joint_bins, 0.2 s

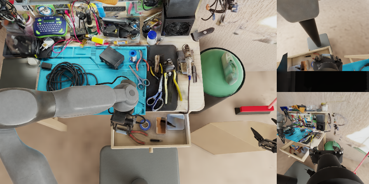R joints 41 -55 -64 123 56 -32 -51, 295 -460 208, 76 30 -58, 37 -93 1, 89. L joints 125 72 -75 -107 -12 -37 55, 301 77 51, -32 9 -94, 26 97 0, 48. Camera 180 7 1074, 28 -1 -96, -3 -100 0

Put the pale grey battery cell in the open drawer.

128 128 128 128 128 128 128 255 163 143 140 137 159 151 104 12
